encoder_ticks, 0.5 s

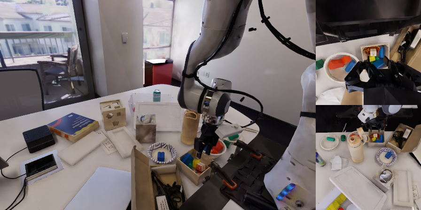R joints 38 30 -28 -153 88 157 -68, 303 -1 105, -8 16 -98, 15 98 15, 55. Camera 36 535 641, 66 -59 -46, -66 -75 4
2480,2395,1732,306,3051,3834,1278,55

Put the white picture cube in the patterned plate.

2484,2398,1731,308,3052,3840,1281,55
